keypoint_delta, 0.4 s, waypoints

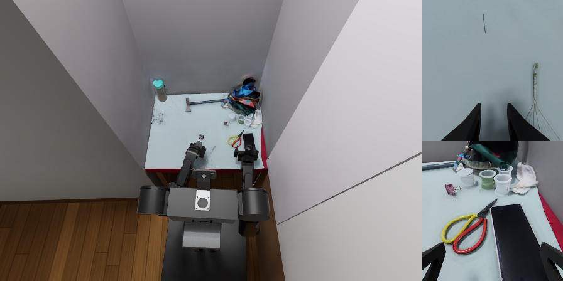R 220 1278 618, 4 35 94, 100 4 -6, 99. L -62 1296 628, 23 76 61, 92 3 -38, 27. Camera 1363, 0 89 46, 100 0 0

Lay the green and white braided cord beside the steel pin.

R500500500505500500496499500 L548505518500517469512519474
